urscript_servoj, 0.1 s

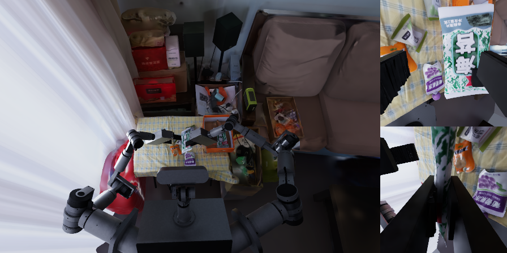R joints -5 49 46 -86 87 63 50, 427 -28 153, 0 70 -71, 0 -71 -70, 8. L joints 11 91 -78 -92 -32 91 -53, 457 56 158, 22 -67 -71, -5 -74 67, 72. Camera -88 -15 1307, 48 -2 -88, -4 -100 0
servoj([-0.0918, 0.8559, 0.7982, -1.4975, 1.5116, 1.0973, 0.8744]) # right
rq_move(225) # right
servoj([0.1929, 1.5800, -1.3619, -1.6083, -0.5639, 1.5830, -0.9269]) # left
rq_move(0) # left

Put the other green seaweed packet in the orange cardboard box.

servoj([-0.0908, 0.7680, 0.8165, -1.5357, 1.5651, 1.1370, 0.8596]) # right
rq_move(241) # right
servoj([0.1873, 1.5080, -1.2887, -1.7235, -0.5427, 1.7317, -0.9014]) # left
